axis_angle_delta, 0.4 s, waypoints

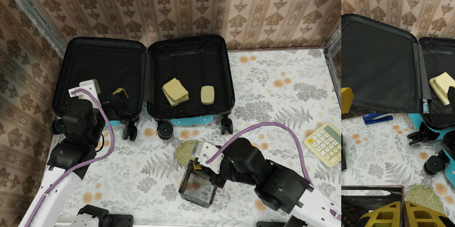R 174 -13 217, 26 77 -58, 95 -31 1, 2. L 360 269 274, 92 5 -40, 12 -98 16, 93. Camera 14 -12 898, 41 11 -90, 5 -99 -10

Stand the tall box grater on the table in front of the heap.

right position: -0.3 -0.3 -1.4; rotation: -0.65 0.72 0.25 1.2; gripper: 3.0
left position: 0.0 0.0 0.0
